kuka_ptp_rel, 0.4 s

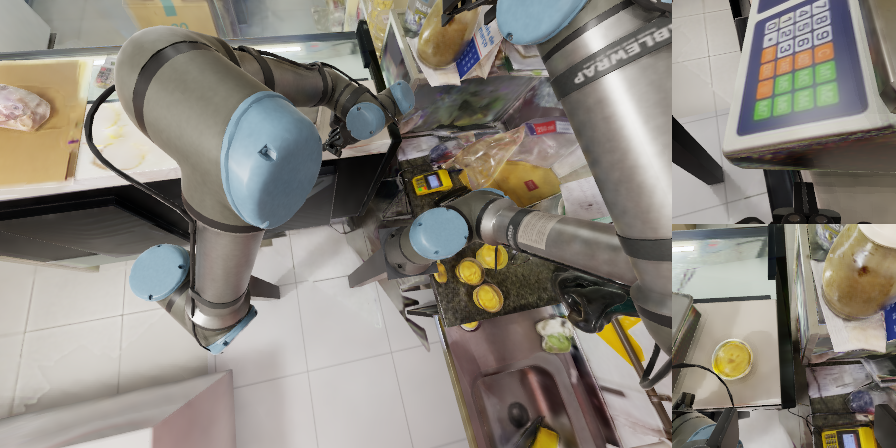R joints -72 -55 -110 -79 83 15, 377 -365 420, 48 -1 -88, 0 -100 0, 87. L joints -137 -122 -95 -75 120 -128, 374 -90 41, 17 60 -79, 97 -26 1, 0. Camera -113 -3 746, 29 -12 -95, -15 -99 7

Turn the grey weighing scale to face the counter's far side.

L: PTP_REL {A1 -0.48, A2 -0.34, A3 0.07, A4 -0.94, A5 0.60, A6 -0.95}
